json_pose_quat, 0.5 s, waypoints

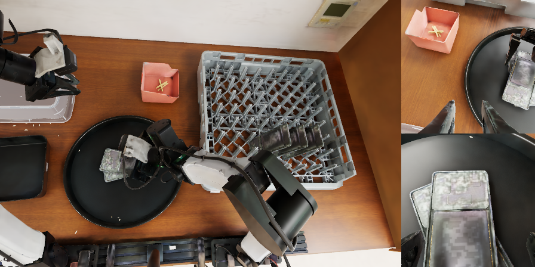R 268 78 47, 18 71 -68, 98 -21 3, 92. L 384 205 240, 19 -64 -75, -97 -25 -3, 25. Camera 48 -12 760, 39 -15 -91, -3 -99 15
{"right": {"position": [0.268, 0.078, 0.047], "rotation": [0.238, -0.710, -0.582, -0.318], "gripper": 0.092}, "left": {"position": [0.384, 0.205, 0.240], "rotation": [0.207, 0.735, -0.576, 0.291], "gripper": 0.025}}

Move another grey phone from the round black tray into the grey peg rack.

{"right": {"position": [0.257, 0.085, 0.048], "rotation": [0.264, -0.700, -0.587, -0.310]}}
